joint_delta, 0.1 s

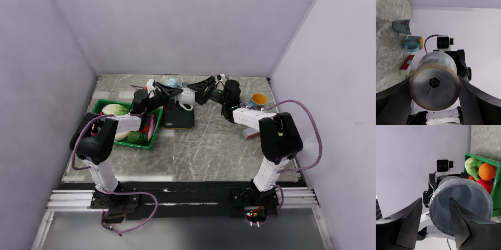R joints 19 105 61 41 -37 91, 427 -26 257, 56 83 -3, -4 -1 -100, 49. L joints -21 107 55 51 31 -89, 422 24 222, 62 -78 -2, 2 -1 100, 73. Camera -124 9 863, 51 -3 -86, -2 -100 2

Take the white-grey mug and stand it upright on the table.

R501498504506510502501 L500500500500500500459
